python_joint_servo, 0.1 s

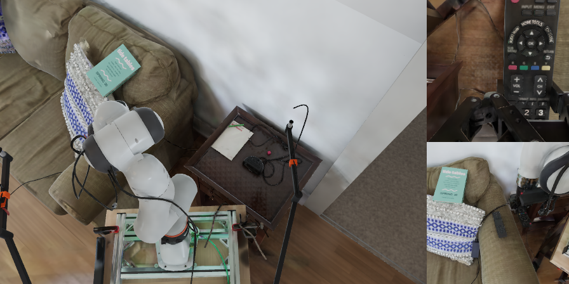R joints 52 8 -20 -153 19 159 51, 356 214 140, -4 6 -100, 60 80 3, 50. Camera -345 -155 1596, 45 0 -89, -2 -100 -1
arm.servo_j([0.902, 0.135, -0.347, -2.662, 0.326, 2.777, 0.887])
arm.gripper.move(0.050)

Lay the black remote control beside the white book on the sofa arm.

arm.servo_j([1.023, 0.152, -0.274, -2.602, 0.296, 2.721, 1.141])
arm.gripper.move(0.011)
